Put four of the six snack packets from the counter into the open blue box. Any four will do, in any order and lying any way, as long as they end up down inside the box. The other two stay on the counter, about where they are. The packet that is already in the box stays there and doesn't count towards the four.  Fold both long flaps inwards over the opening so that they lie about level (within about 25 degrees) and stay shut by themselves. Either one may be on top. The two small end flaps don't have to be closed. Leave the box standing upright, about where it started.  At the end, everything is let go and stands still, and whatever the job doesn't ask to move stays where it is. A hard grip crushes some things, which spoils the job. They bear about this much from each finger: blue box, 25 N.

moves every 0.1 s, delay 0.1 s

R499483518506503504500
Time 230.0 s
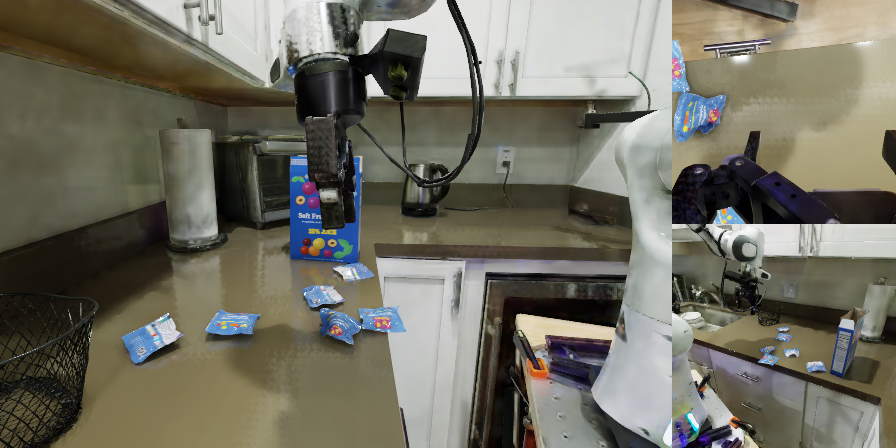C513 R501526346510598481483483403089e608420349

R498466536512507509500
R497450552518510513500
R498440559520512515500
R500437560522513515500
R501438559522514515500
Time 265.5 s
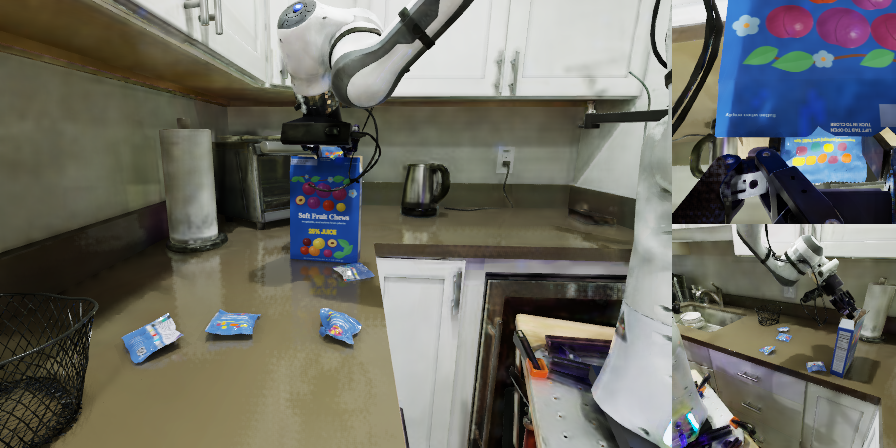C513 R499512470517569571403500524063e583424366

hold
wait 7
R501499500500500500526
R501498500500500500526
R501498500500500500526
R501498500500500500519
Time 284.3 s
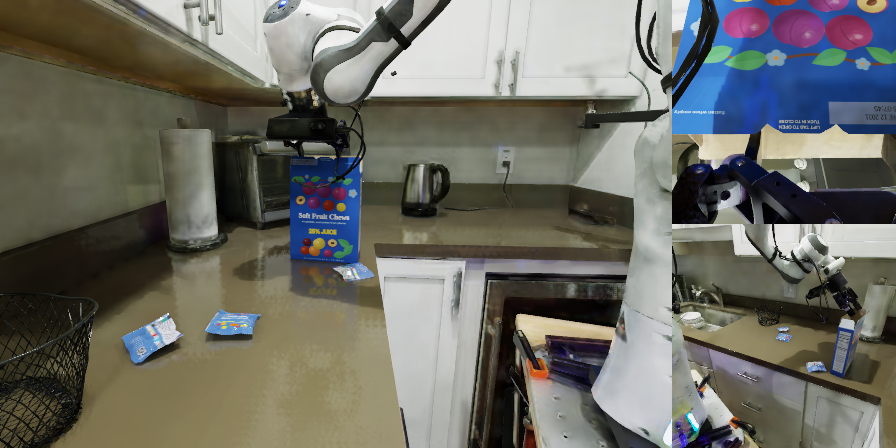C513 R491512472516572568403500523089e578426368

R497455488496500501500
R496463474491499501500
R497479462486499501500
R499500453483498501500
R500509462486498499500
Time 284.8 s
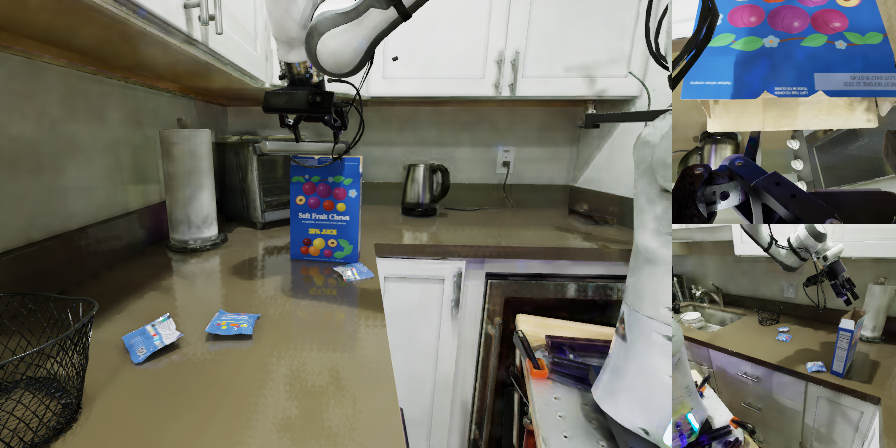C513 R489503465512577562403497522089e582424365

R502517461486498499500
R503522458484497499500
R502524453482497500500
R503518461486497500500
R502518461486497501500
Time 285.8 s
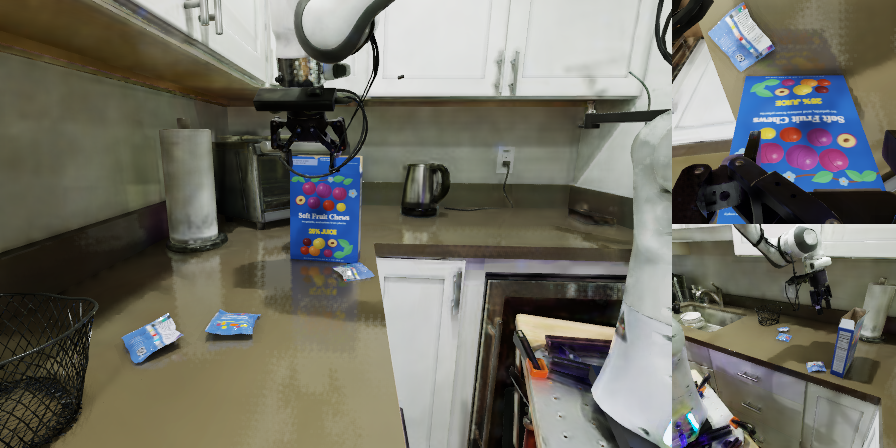C513 R487518439507594533402500520089e585423362

R494527458483496503500
R494522466486496503500
R492524467486496503500
R490526465485495503500
R488530462483495503500
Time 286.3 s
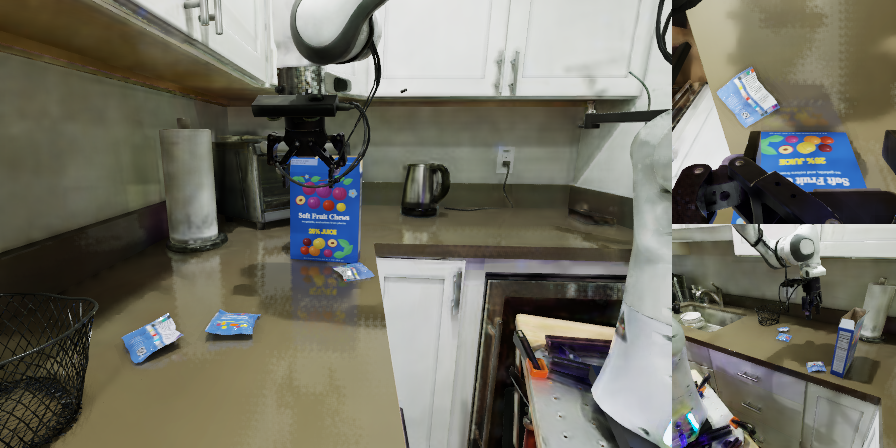C513 R486526427504599516402501518089e584423362

R489526469486496503500
R487528470486496503500
R485530468485496503500
R483533464484496503500
R484527472487496503500
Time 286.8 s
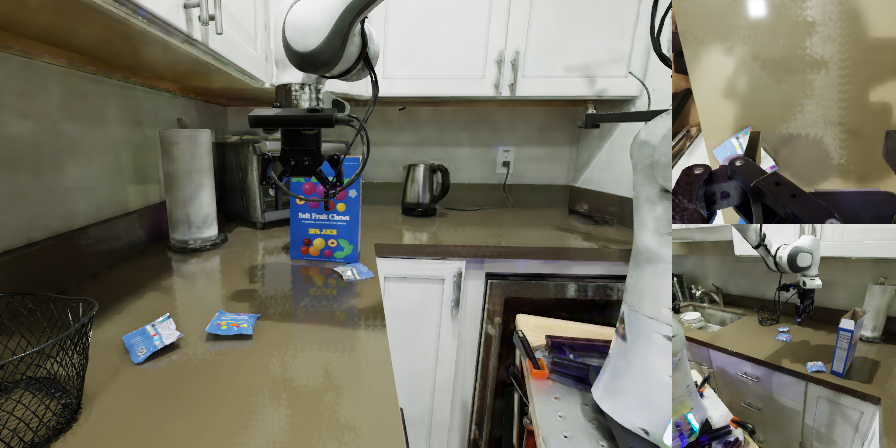C513 R484536415501600498401501515089e581424363

R482528472486496503500
R480529470485496503500
R478532467483495503500
R480526475487496503500
R475526477486495503500
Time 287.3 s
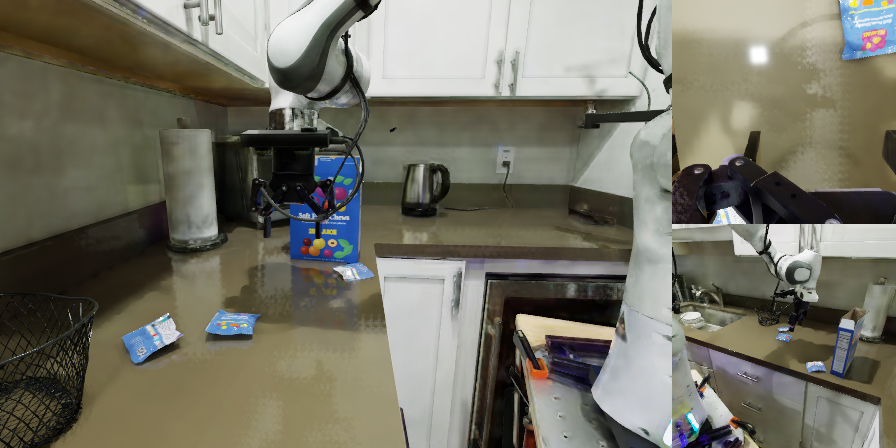C513 R480546403499598480401502512089e575427365

R470526476485495503500
R466527475484495503500
R470523479486495502500
R470519483487495501500
R471514485487495501500
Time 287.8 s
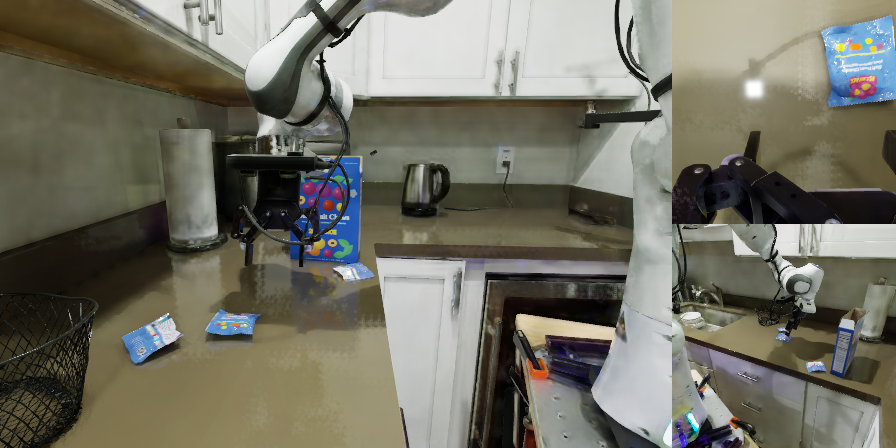C513 R473556395498594467400500508089e566431368

R472509487488495501500
R474507489489496501500
R477506490490496501500
R479504491491497501500
R482503492491497501500
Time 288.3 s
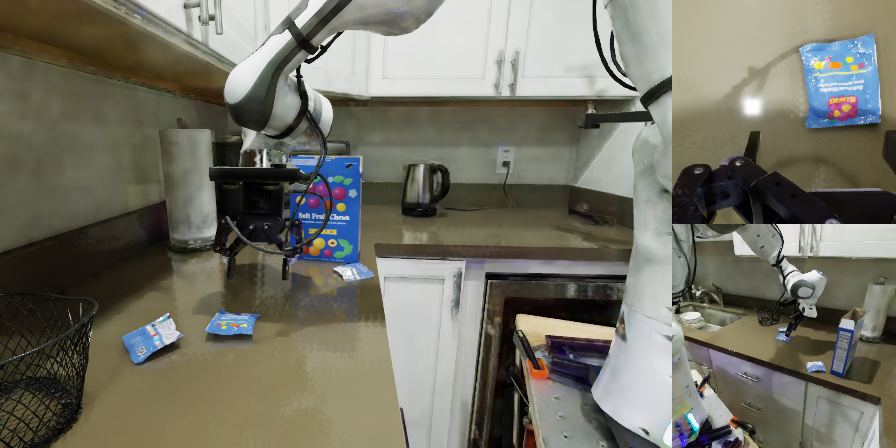C513 R467560391499592460400501504089e559437371

R483503492491497501500
R484502492492497501500
R484502492492497501500
R486501492492497501500
R488500493493498501500
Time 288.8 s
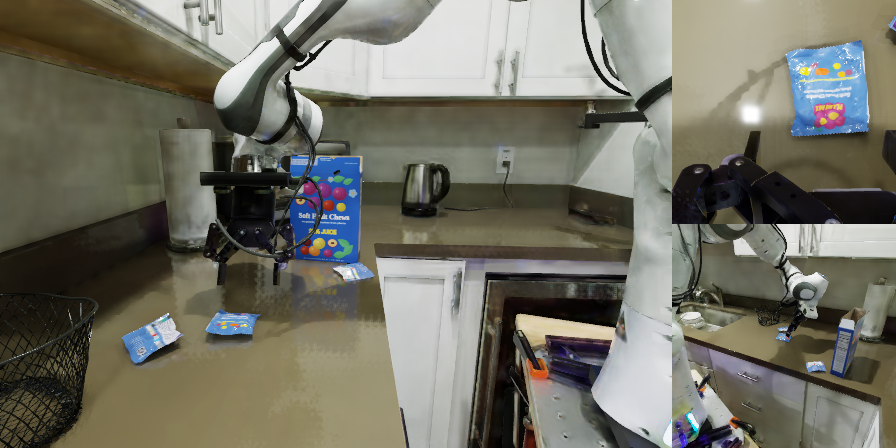C513 R463562390500590457400501503089e556439373

R491499494494498501500
R492498495494498501500
R493497495494498501500
R493497495494498501500
R494499497495499501500
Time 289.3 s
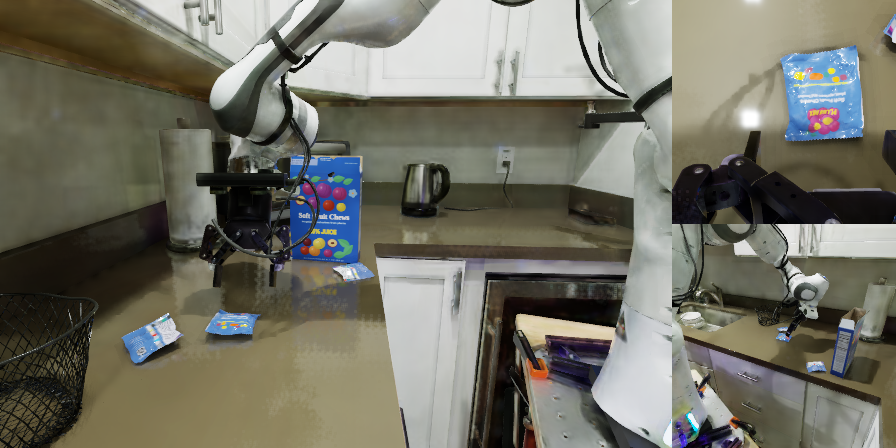C513 R462562389500589454400501501089e554441374

R496500498497499500500
R498501499
hold
hold
hold
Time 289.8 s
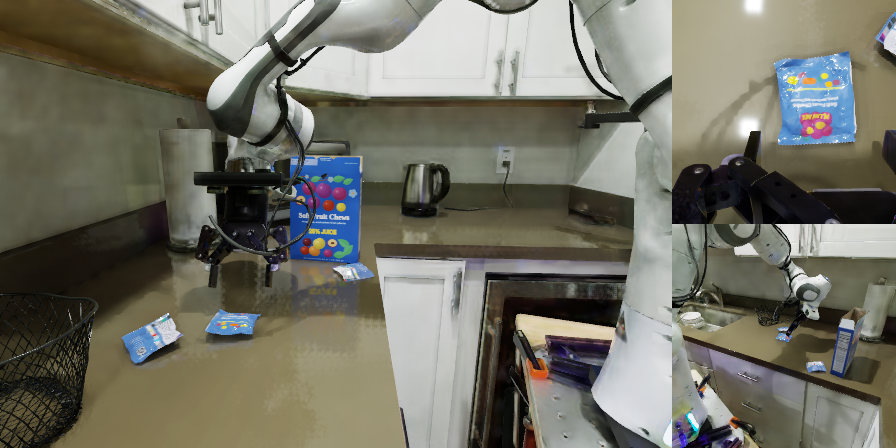C513 R461562388500587451400501500089e553442375

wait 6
R500502494
R499504488
R499511484
R500517483
R500521485
R499522489502502501500
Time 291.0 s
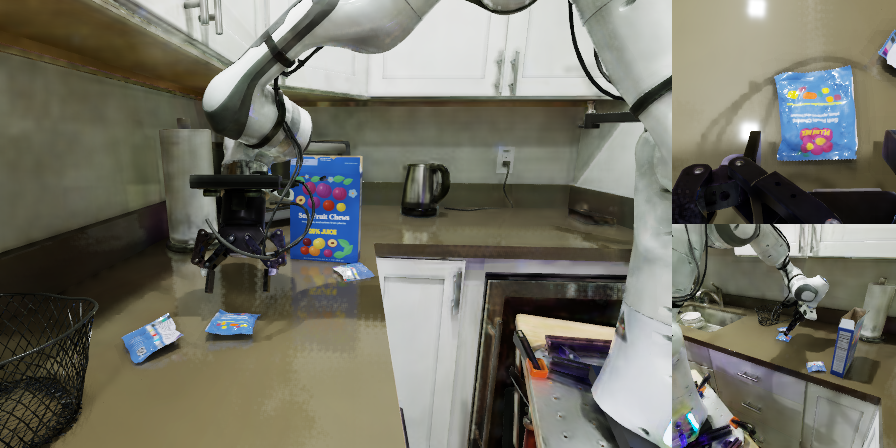C513 R461564384502587450400501499089e552443375

R498521492502502501500
R498518494502502502500
R498516495502502502500
R498515495503502502500
R498515495503501502500
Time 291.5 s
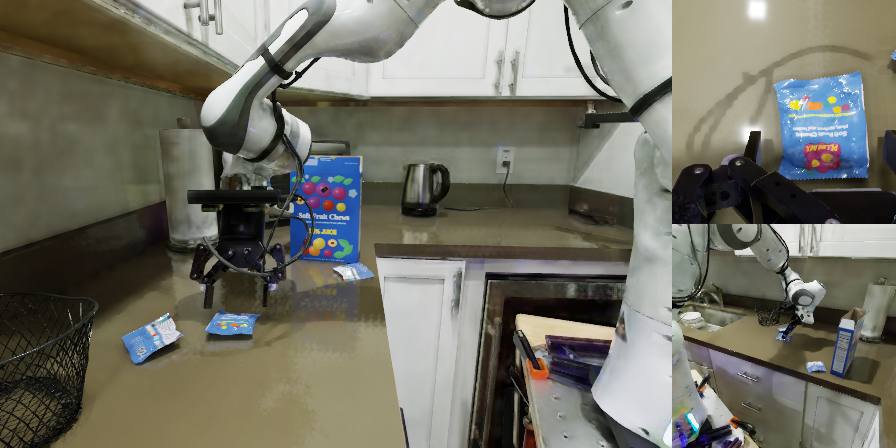C513 R461569382502586450400502500089e551444375

R498513495502501502500
R498511497
R498509499502501502500
R498508500503501502500
R497507500503501502500
